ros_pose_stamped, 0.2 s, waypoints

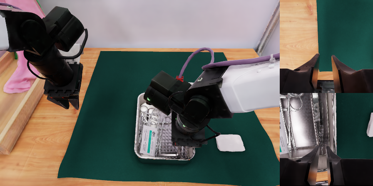R 191 -118 46, 42 -10 -90, -9 -99 7, 14. L 265 188 119, 36 1 -93, 0 -100 -1, 25. Camera -69 -10 494, 71 2 -70, 2 -100 -1
right_pose: {position: {x: 0.1909, y: -0.1178, z: 0.0464}, orientation: {x: 0.974, y: -0.038, z: 0.220, w: 0.044}}
right_gripper: {position: 0.0143}
left_pose: {position: {x: 0.2647, y: 0.1879, z: 0.1193}, orientation: {x: -0.983, y: 0.001, z: -0.183, w: 0.003}}
left_gripper: {position: 0.0251}

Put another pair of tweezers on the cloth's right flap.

right_pose: {position: {x: 0.1920, y: -0.1165, z: 0.0343}, orientation: {x: 0.975, y: -0.035, z: 0.216, w: 0.048}}
right_gripper: {position: 0.0130}
left_pose: {position: {x: 0.2646, y: 0.1880, z: 0.1192}, orientation: {x: -0.983, y: 0.001, z: -0.182, w: 0.003}}
left_gripper: {position: 0.0263}
